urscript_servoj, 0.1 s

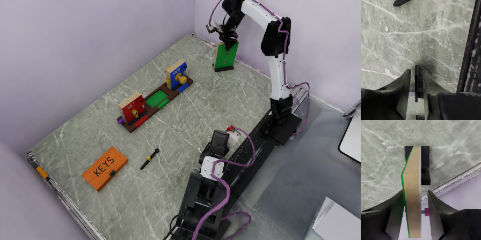R joints -21 127 126 -85 -21 -75, 418 -434 148, 21 30 -93, 82 -57 0, 36. L joints -67 75 26 -1 1 21, 121 36 28, 24 -61 -75, -97 -11 -22, 20. Camera -47 446 939, 36 -41 -84, -75 -67 0
servoj([-0.3689, 2.2102, 2.1985, -1.4769, -0.3673, -1.3120]) # right
rq_move(152) # right
servoj([-1.1753, 1.3120, 0.4605, -0.0125, 0.0160, 0.3664]) # left
rq_move(198) # left

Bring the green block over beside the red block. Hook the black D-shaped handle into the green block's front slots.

servoj([-0.3679, 2.2067, 2.1922, -1.4768, -0.3651, -1.3095]) # right
rq_move(154) # right
rq_move(200) # left
